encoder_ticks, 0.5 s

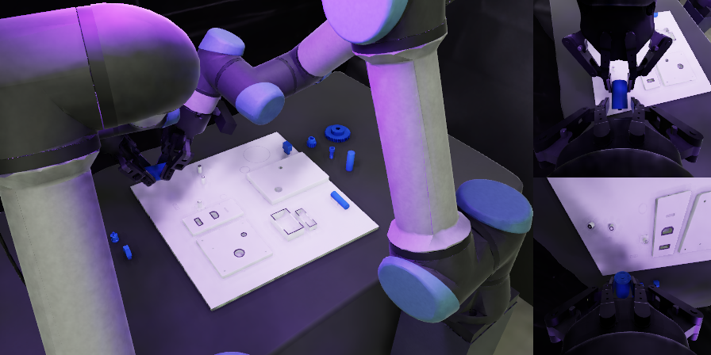R joints -177 -69 116 -148 -63 114, 554 19 94, 16 46 -88, -95 32 0, 30. L joints -200 -63 102 -130 -119 89, 567 59 95, -16 -46 -88, -95 33 0, 43. Camera -272 427 835, 59 -48 -65, -63 -77 0
31,1267,3363,360,1327,3346,30,-228,1332,3214,569,697,3059,43

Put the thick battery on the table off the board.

31,1267,3363,360,1327,3346,0,-226,1332,3214,570,697,3061,3
